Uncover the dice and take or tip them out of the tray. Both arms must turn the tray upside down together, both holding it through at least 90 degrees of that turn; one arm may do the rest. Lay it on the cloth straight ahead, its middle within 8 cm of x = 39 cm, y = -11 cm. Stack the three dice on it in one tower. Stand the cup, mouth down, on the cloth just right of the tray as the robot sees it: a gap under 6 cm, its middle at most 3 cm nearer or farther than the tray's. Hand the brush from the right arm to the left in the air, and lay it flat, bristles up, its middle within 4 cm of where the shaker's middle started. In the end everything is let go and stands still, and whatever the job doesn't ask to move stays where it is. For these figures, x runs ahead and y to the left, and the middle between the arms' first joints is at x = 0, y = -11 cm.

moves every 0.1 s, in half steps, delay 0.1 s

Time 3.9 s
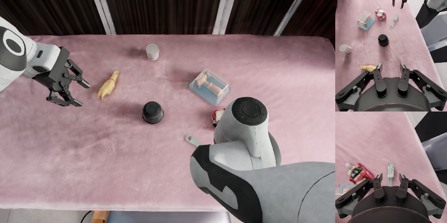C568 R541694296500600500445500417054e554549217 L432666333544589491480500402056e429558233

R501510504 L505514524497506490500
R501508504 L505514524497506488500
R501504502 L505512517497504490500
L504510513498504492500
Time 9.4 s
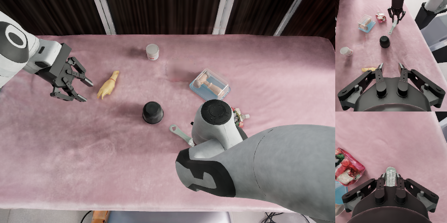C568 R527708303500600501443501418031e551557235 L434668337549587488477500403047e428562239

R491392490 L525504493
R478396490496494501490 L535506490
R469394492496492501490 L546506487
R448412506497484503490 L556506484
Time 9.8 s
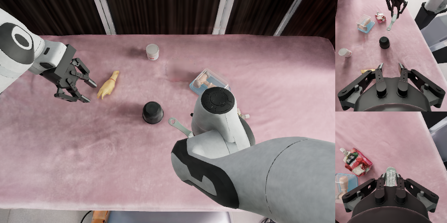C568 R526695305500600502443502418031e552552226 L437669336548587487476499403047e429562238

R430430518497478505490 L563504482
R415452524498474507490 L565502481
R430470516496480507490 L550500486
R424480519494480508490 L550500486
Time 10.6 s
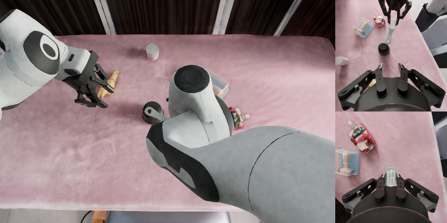C568 R509685314497600505458503409031e549552226 L450671333547587487475499403047e433560236

R426488525493478504490 L540500489501496496500
R429486526495478504490 L537498492501496496500
R434486523495480504490 L535498492501496496500
R443486518494482502490 L531498493501496498500
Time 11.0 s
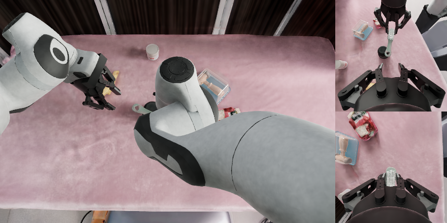C568 R499685320493600504466502406031e547555232 L456672331547587487475499403047e434559235

R460486507494486502490 L524498495501496498500
R466486505496488501490 L521498494501496496500
R470484502496488499490 L517498495501496496500
R469482500496488499490 L517498495501496496500
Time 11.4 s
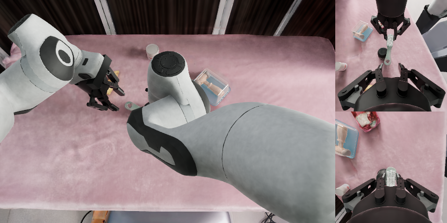C568 R494686323492600504470501405031e546558236 L459672331547587487475499403047e435559234

R469482500496488499490 L518496497501496496500
R468482499496488501490 L520496496501496496500
R471482500496488501490 L520496496
R472482497496488499490 L518496497
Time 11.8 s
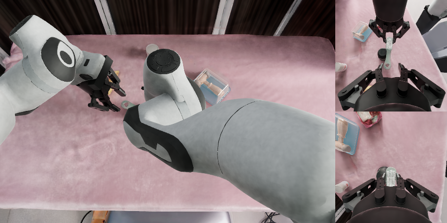C568 R491686324491600504473502404031e545559237 L460673330547587487475499403047e435559234

R478482496496490499490 L516496498
R481482493496492499490 L514496498
R485482490496492499490 L512496499
R488482489496492499490 L510498497
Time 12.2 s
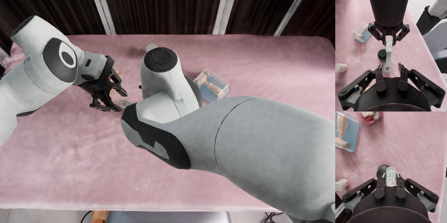C568 R489686325491600504474502403031e545559238 L461672330547587488476499403047e435559234

R488482489496494499490 L503498497
R488482489496494499490
R489482491496494499490
R493484491
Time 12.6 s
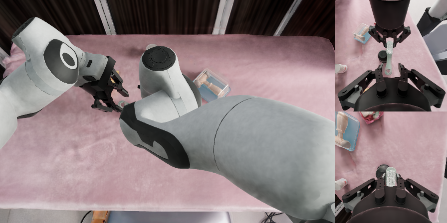C568 R488685325491600503476501403030e545559238 L462672330548587488477500403047e435558233

R498488494
R503492495
R505496495
R505496495
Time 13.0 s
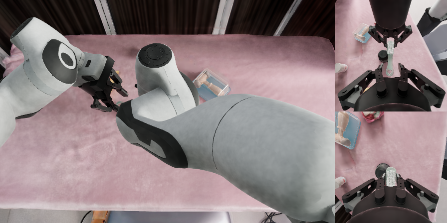C568 R487684325492600502478500402030e544559238 L462672330549587488477500403047e435558233

R503498495
R503498495
R503500495
R503500495
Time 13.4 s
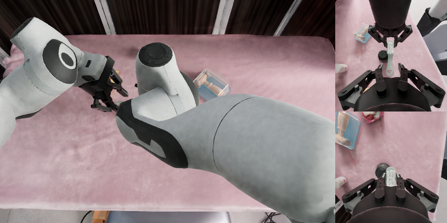C568 R487683325492600502477500403030e545559238 L462672330549587488477500403047e435558233

R503502495
hold
hold
hold
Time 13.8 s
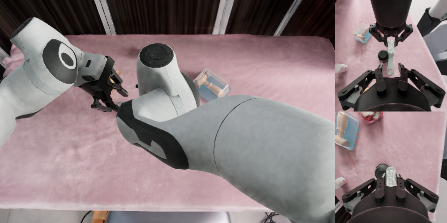C568 R488684324492600501477499403030e545559237 L462672330549587488477500403047e435558233

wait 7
L506518498
L513536496
L517548495
L522554498
L523552500
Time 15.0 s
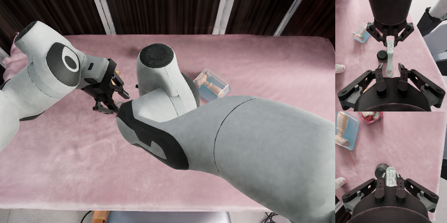C568 R488683324492600502477500403030e545559237 L463675329549587488477499403047e435559234

L523548502
L518534503
L512522505
L507512504
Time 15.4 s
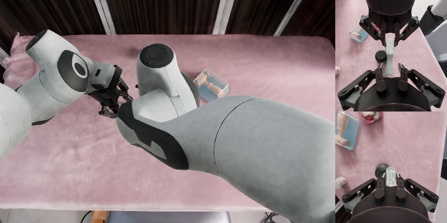C568 R488683324491600502477500403030e545559237 L466681328549586487478498403047e436560236

L505508505
L505506505502500499460
L502506501500500500460
L501506502500500500460
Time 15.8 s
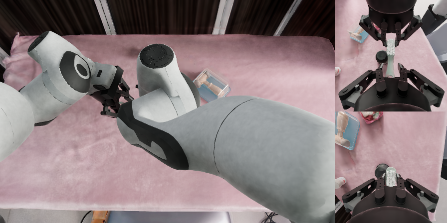C568 R488683324491600502477500403030e545559237 L467682329549586488477499403039e436561237

L498504501500500500465
L498502501500500500474
L498500501498500501477
L496500501498500501477
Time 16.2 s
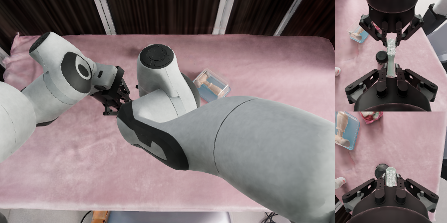C568 R488684324491600502477500403030e545559237 L467682329549586488477500403023e437561237

L496500501498500501477
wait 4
R501498502500502500522
R501498502500502500522
R501498502500502500522
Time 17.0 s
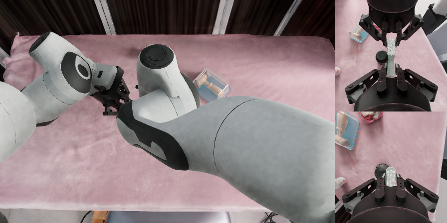C568 R488684324491600502477500403034e545559237 L467682329549586488477500403023e437561237

R501498502500500500513
L508496498
L508494498
L507494496
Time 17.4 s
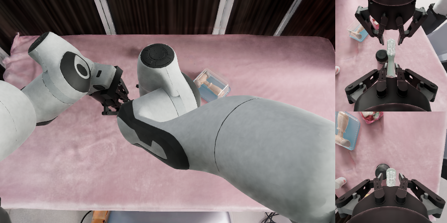C568 R488683324491600502477500403052e545559237 L466683329549586488478499403023e437561238

L505496496
L503496497
L501496496
L499496496
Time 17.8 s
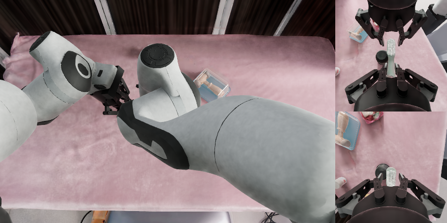C568 R488683324491600502477500403052e545559237 L467682329549586488477499403023e437561238

L497496497
R499494498 L478506502
R500488500499496498500 L460516507
R501480502499494496500 L431514513
R501474502498492494500 L410514519
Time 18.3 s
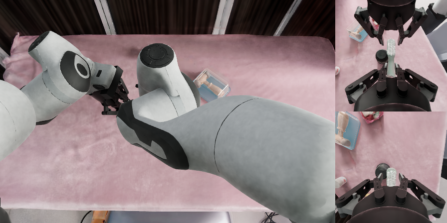C568 R487683324491600502477500403052e545559237 L465683329548587488477499403023e436561238

R502472501498490494500 L401510524
R505474509498486492533 L397508527
R504478515497484490533 L399506526
R504482522499484490530 L403506525
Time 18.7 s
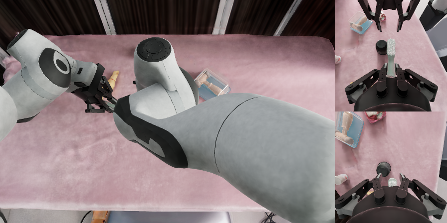C568 R486680326492600502481500402060e545558237 L450683331548587488479498402023e432562239

R502492530499482488520 L403508517
R500502537499482488510 L403510509501504498490
R498512544498482486500 L402512501501504498490
R498528544499484488500 L402514492503506497490
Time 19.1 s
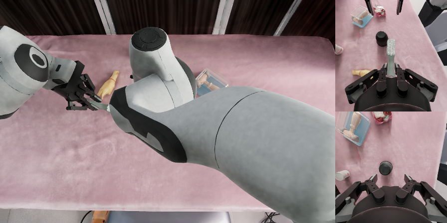C568 R486676329494600501487500401085e544559238 L436682333548587488480498402023e428564241

R499538542497484488500 L404514484503506497490
R501544539497486490500 L405514479503506497490
R503548532497490490500 L404514477501506498490
R504550528500492492500 L404514475
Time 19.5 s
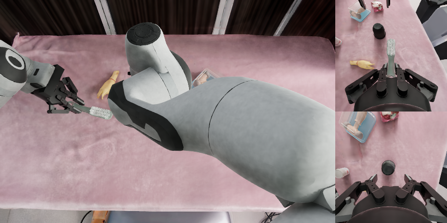C568 R485680333496600500493500400085e543563243 L421683330548587488479498402023e424564241

R505552524500494492500 L406514477
R505546519500494492500 L409514478
R505540517502496493500 L418514482503504497490
R505534517502496493500 L429514485503504497490
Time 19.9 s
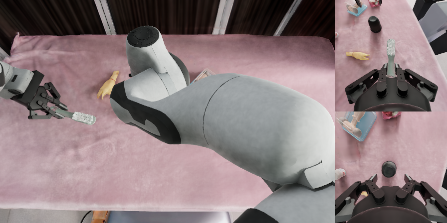C568 R485685334497600498494498400085e542566247 L408684325548587488479498402023e420565241

R505528517505496495500 L443514489503504497490
R503524518505496495500 L454512492501506498490
R502520516505496495500 L470510496501506498490
R502518516505496495500 L475510499501506498490
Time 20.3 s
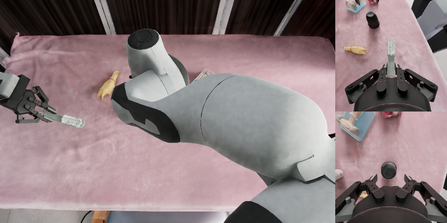C568 R485688334498600498495497400085e542567248 L399685323548587488480498402023e417565241

R504518515505498496500 L475510501504506499490
R504518515505498496500 L475510499504506499490
R504520515505498495500 L472510497503506497490
R506520515505498495500 L472510496
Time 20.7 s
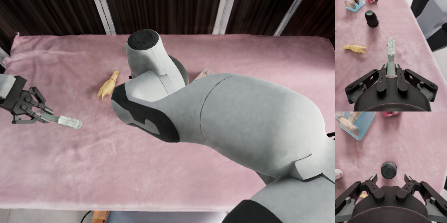C568 R485688334498600498495498400085e542567248 L397685322548587488479498402023e416566241

R504520515505498495500 L472510496
R504518515505498495500 L475510499
R504516515505498495500 L482510501
R504516515505498496500 L488510503
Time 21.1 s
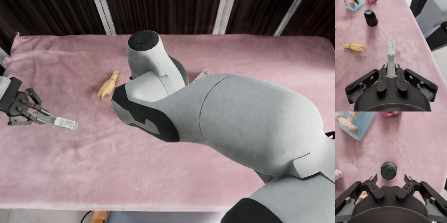C568 R485689334498600497495497400085e542568249 L394685321549587488479498402022e415566241

R504514515505498496500 L490510503
R501514512505498496500 L492510502
R500510508 L492508502
R499504504 L494506502
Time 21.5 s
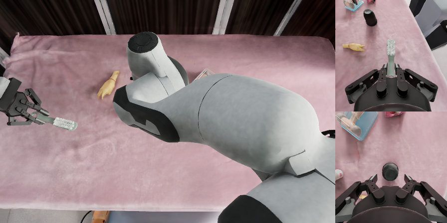C568 R486691336499600499496499400085e541569249 L393686321549586488478499403022e415567242

L497502503
hold
L502498501
L502498501
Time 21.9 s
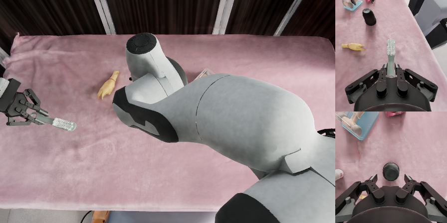C568 R485691337500600500496500400085e541569250 L392686321549586487476499403022e414567242

L504498501
L504498501
L504498501
L504498501
L504498501
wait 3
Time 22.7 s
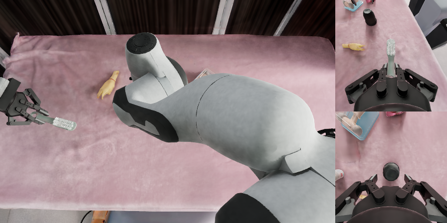C568 R485691337500600500496500400085e541569250 L393686322549586488477499403022e414567242

hold
R492516500
R484532502
R482550503
R481564505
R486572508
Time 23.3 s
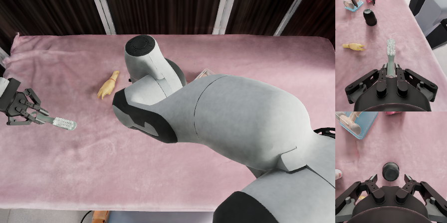C568 R484694336500600500496500400085e540570251 L393686322549586488477499403022e414567242

R489574512
R492568508
R495562505
R493542506
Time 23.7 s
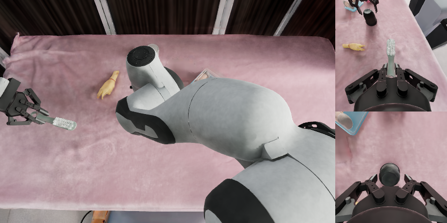C568 R484703335500600500496500400085e539574254 L393686322549586488477499403022e414567242

R494526508
R492514508
R493508510
R493506510500500500460
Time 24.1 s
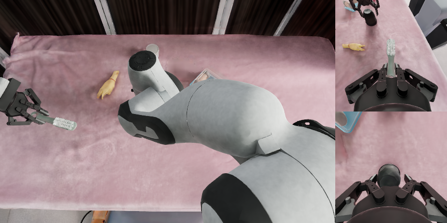C568 R484706335500600500496500400085e538576256 L393686322549586488477499403022e414567242

R493508510500500500460
R494508508500500500460
R495510505500500500460
R499510502500500500460
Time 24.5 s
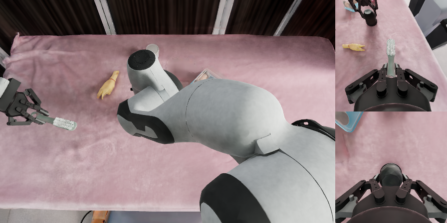C568 R483706336500600500496500400068e538576256 L393686322549586488477499403022e414567242

R498510501498500501460
R500510500498500501460
R500510500
R499510498
R499510498
R499510498
R499494498
R500480500
R500454500
R499428498
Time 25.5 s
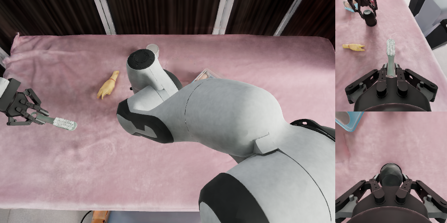C568 R483706337500600501496501400068e538576256 L393686321549586488477499403022e414567242

R501418496
R503412489
R505428482
R506448477
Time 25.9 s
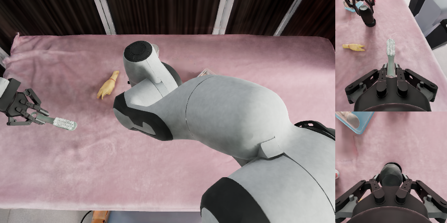C568 R482699340500600502496502400068e538575254 L393686321549586488477499403022e414567242

R506466476494500502490
R505476474494500502490
R505478474492500502490
R505478474492500502490
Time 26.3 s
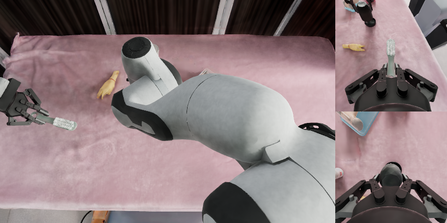C568 R482696340501600503496503400068e538573253 L393686321549586488477499403022e414567242

R506478476
R508480483
R509486487
R507494494
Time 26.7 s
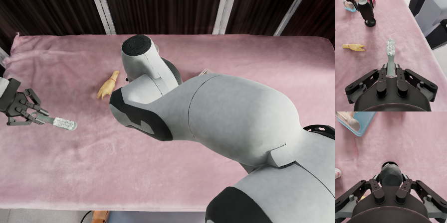C568 R482694337500600500495500400068e539572252 L393686321549586488477499403022e414567242

R503500497
R500504500
R497506503
R497504503
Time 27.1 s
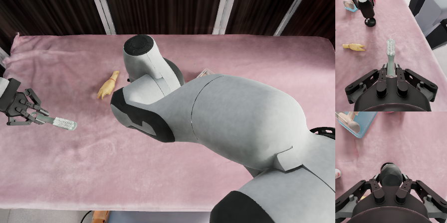C568 R484693336500600499496499400068e540570251 L393686322549586488477500403022e414567242

R495502505
R495502505
R497502505
R497502505
R497502505
R497502505
R511502488
R527502470
R545502448
R561498429
R570492416
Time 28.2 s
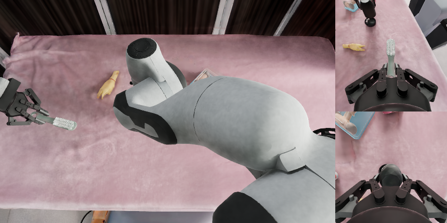C568 R486695333500600498496498400068e541569249 L393686322549586488477500403022e414567242

R574486408
R575482406
R575482404
R556484426
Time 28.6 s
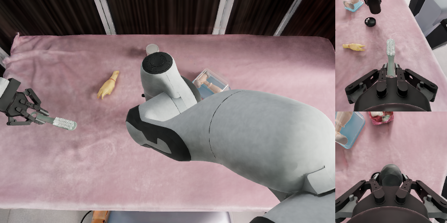C568 R495695323500600497496497400068e544563243 L393686322549586488477500403022e414567242

R556484426
R558486425
R564488419
R552488435
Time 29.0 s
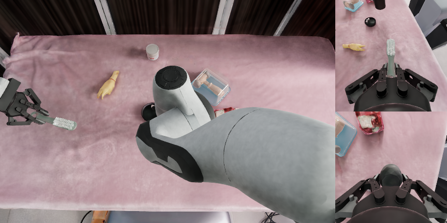C568 R503695313500600497496497400068e547557235 L393686322549586488477500403022e414567242

R556488432
R557488430506500500490
R564490419
R552490435
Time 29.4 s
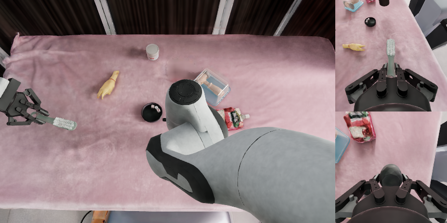C568 R509695305500600497496497400068e548554229 L393686322549586488477500403022e414567242

R546508443
R537522454506500500490
R532534460
R530536467
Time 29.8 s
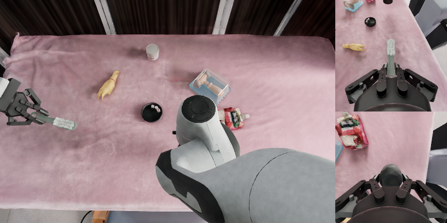C568 R516697296500600498495498400068e549551223 L393686322549586488477500403022e414567242

R526532474
R519530486
R513530494
R508530500
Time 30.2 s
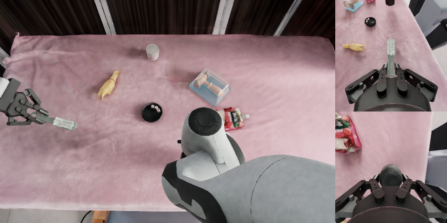C568 R519701292499600498495498400068e550552224 L393686322549586488477500403022e414567242

R507530502
R505530503
R505528503
R503526503
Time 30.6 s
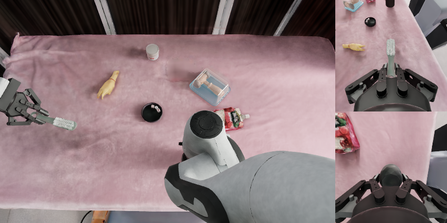C568 R520704292499600499496499400068e550553227 L393686322549586488477500403022e414567242

R501520504
R499514502
R499510504
R497506505
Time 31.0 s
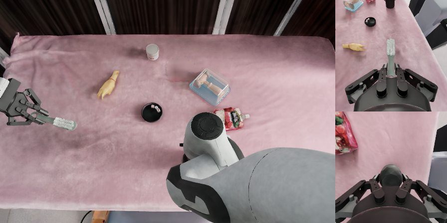C568 R520706291499600498496498400068e550554229 L393686322549586488477499403022e414567242

R497506505
R497506505
R499506502
R498506501
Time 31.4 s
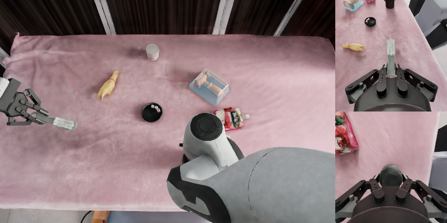C568 R520706292499600500496500400068e550554229 L393686322549586488477499403022e414567242

hold
hold
hold
hold
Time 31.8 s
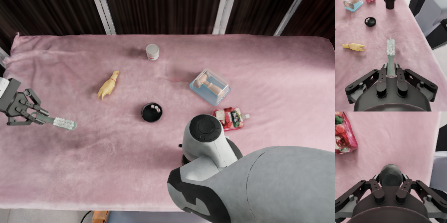C568 R520707292499600500496500400068e550554230 L393686322549586488477499403022e414567242

hold
R500498500500500500517
R500498500500500500517
R500498500500500500517
R500498500500500500510
